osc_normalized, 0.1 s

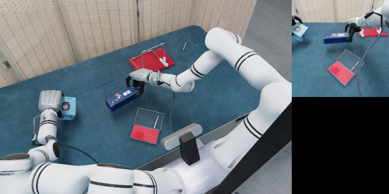R 492 -31 94, -13 63 -76, 98 20 0, 49, tips -18 90 121, -35 134 138, -34 87 88, -48 86 75, -63 84 62. L 541 290 112, 16 -30 -94, 90 -35 26, 82, tips 12 84 129, 28 155 138, 35 91 91, 42 91 65, 60 93 55. Camera -133 231 940, 53 -28 -80, -46 -89 1

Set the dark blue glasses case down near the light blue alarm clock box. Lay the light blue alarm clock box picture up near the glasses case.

[0.009, 0.098, -0.009, 0.002, -0.005, -0.018, 0.43, 0.000, 0.000, 0.000, 0.000, 0.000, 0.000, 0.000, 0.000, 0.000, 0.000, 0.000, 0.000, 0.000, 0.000, 0.000, 0.035, 0.032, -0.014, -0.071, 0.062, 0.060, -0.16, 0.000, 0.000, 0.000, 0.000, 0.000, 0.000, 0.000, 0.000, 0.000, 0.000, 0.000, 0.000, 0.000, 0.000, 0.000]
